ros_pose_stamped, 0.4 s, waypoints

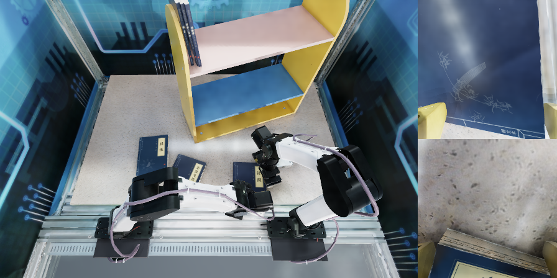R 215 -218 15, 4 -4 -100, -95 -31 -2, 88. L 109 -107 15, 38 -11 -92, -88 28 -39, 79. Camera -114 0 849, 50 0 -86, 0 -100 -1
right_pose: {position: {x: 0.2152, y: -0.2179, z: 0.0148}, orientation: {x: 0.808, y: -0.588, z: 0.026, w: 0.006}}
right_gripper: {position: 0.0877}
left_pose: {position: {x: 0.1093, y: -0.1069, z: 0.0150}, orientation: {x: -0.580, y: 0.790, z: -0.160, w: 0.120}}
left_gripper: {position: 0.0791}

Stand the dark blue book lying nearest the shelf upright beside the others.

right_pose: {position: {x: 0.2079, y: -0.2029, z: 0.0167}, orientation: {x: 0.821, y: -0.571, z: -0.008, w: -0.008}}
right_gripper: {position: 0.0874}
left_pose: {position: {x: 0.1082, y: -0.1068, z: 0.0130}, orientation: {x: -0.580, y: 0.790, z: -0.158, w: 0.119}}
left_gripper: {position: 0.0795}
